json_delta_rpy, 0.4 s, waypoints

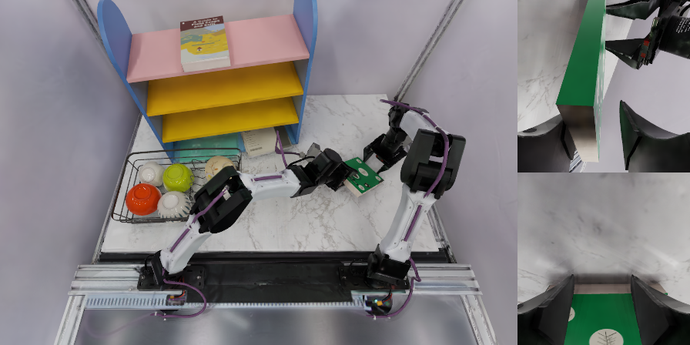R 397 -390 18, 0 -2 -100, -80 -60 1, 60. L 309 -265 97, 50 -68 -54, 32 -44 84, 41. Camera -109 14 859, 50 3 -87, 0 -100 -3

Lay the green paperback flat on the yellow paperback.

{"right": {"position": {"x": -0.2, "y": 0.4, "z": -0.7}, "rotation": {"roll": 0.3, "pitch": 0.4, "yaw": 0.1}}, "left": {"position": {"x": 0.9, "y": 0.0, "z": 5.1}, "rotation": {"roll": -0.5, "pitch": -0.1, "yaw": 0.0}, "grip": 0.10}}
